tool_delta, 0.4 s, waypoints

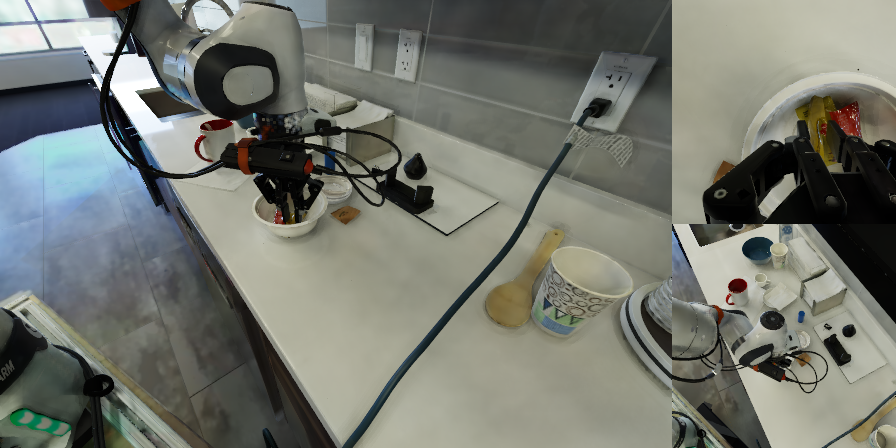R -90 366 480, 0 100 -3, -96 1 29, 20. Camera 404, 0 63 78, 100 1 0

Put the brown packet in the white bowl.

R496497478499497500510
